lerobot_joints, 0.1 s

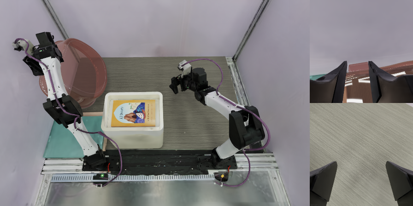R joints 19 89 56 9 -17 -8, 418 -111 164, 72 57 -39, 61 -79 0, 89. L joints 22 118 132 -59 -55 -35, 400 604 308, 7 91 -41, 99 -11 -7, 34. Camera -172 7 948, 50 1 -87, -1 -100 -2
{"right_j1.pos": 19.3, "right_j2.pos": 89.4, "right_j3.pos": 56.2, "right_j4.pos": 8.8, "right_j5.pos": -16.9, "right_j6.pos": -7.5, "right_grip.pos": 100, "left_j1.pos": 22.1, "left_j2.pos": 118.1, "left_j3.pos": 132.2, "left_j4.pos": -59.3, "left_j5.pos": -54.6, "left_j6.pos": -35.3, "left_grip.pos": 38}

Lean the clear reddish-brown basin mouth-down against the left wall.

{"right_j1.pos": 19.3, "right_j2.pos": 89.4, "right_j3.pos": 56.2, "right_j4.pos": 8.8, "right_j5.pos": -16.9, "right_j6.pos": -7.5, "right_grip.pos": 100, "left_j1.pos": 22.1, "left_j2.pos": 117.2, "left_j3.pos": 130.9, "left_j4.pos": -57.4, "left_j5.pos": -54.9, "left_j6.pos": -32.7, "left_grip.pos": 0}
